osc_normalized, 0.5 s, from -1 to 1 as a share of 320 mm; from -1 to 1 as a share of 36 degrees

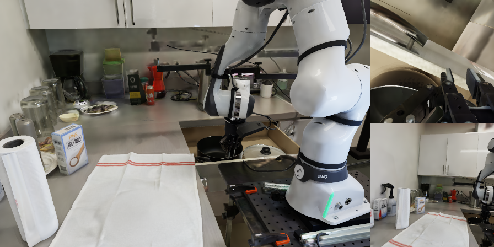R 409 96 206, 4 3 -100, -44 90 1, 24. Camera -520 463 795, 90 -16 -41, -18 -98 0

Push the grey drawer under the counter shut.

[0.036, 0.004, -0.218, 0.009, -0.038, -0.457, 0.45]
